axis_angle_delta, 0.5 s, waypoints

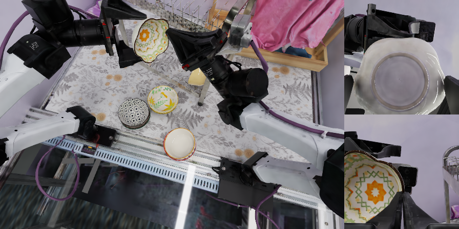R 192 23 403, 30 75 58, 95 -28 -13, 2. L 168 87 395, 39 -92 -5, 25 6 97, 91. Camera -135 -64 705, 39 11 -91, 26 -96 0

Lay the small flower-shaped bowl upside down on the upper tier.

right position: 0.0 0.1 -0.1; rotation: -0.03 0.46 -0.89 0.3; gripper: 0.0
left position: 0.1 0.0 0.0; rotation: -0.40 -0.78 0.48 1.0; gripper: 8.2
